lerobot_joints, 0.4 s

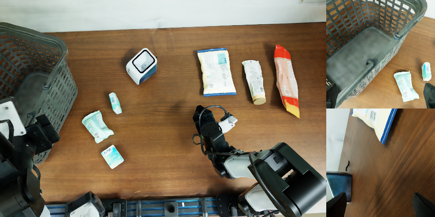R joints 32 91 14 45 24 86, 315 -129 65, 87 8 -48, -42 -35 -83, 68. L joints 28 49 80 -69 6 4, 199 339 375, 73 29 -62, 37 -93 0, 89. Camera 15 30 919, 36 -2 -93, -5 -100 0
{"right_j1.pos": 31.8, "right_j2.pos": 90.9, "right_j3.pos": 13.6, "right_j4.pos": 45.1, "right_j5.pos": 23.7, "right_j6.pos": 85.8, "right_grip.pos": 70, "left_j1.pos": 28.2, "left_j2.pos": 48.9, "left_j3.pos": 80.0, "left_j4.pos": -69.2, "left_j5.pos": 5.7, "left_j6.pos": 4.4, "left_grip.pos": 93}

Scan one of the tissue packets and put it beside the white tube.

{"right_j1.pos": 42.7, "right_j2.pos": 86.3, "right_j3.pos": 29.0, "right_j4.pos": 20.7, "right_j5.pos": 26.2, "right_j6.pos": 75.2, "right_grip.pos": 70, "left_j1.pos": 28.2, "left_j2.pos": 48.9, "left_j3.pos": 80.0, "left_j4.pos": -69.2, "left_j5.pos": 5.7, "left_j6.pos": 4.4, "left_grip.pos": 93}
